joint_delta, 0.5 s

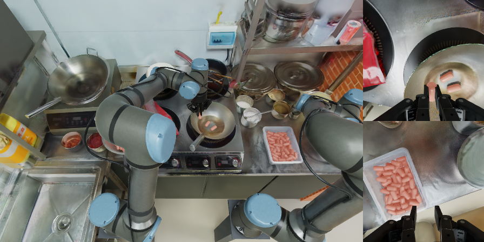R joints -122 -106 -110 -56 90 -12, 379 -681 235, -1 0 -100, -34 -94 0, 35. L joints -112 -117 -89 -72 85 -40, 506 -86 260, -13 -4 -99, 31 -95 0, 13. Camera -148 -10 1183, 55 2 -84, 1 -100 -2

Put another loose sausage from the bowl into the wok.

R500500500500500500499 L443362617508480479499
